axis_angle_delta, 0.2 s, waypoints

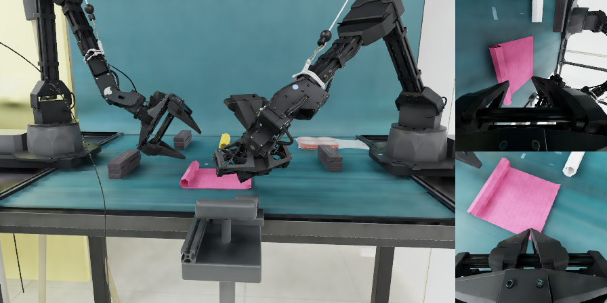R -177 -39 25, 66 27 -70, 41 -91 2, 0. L -95 89 81, 0 -85 -53, 0 -53 85, 67. Camera -936 -62 265, 97 7 -23, 7 -100 0

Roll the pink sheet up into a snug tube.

right position: 0.0 0.0 0.8; rotation: 0.68 0.00 0.73 0.8
left position: -0.1 -0.7 0.9; rotation: -0.98 -0.07 0.18 1.7; gripper: 6.8
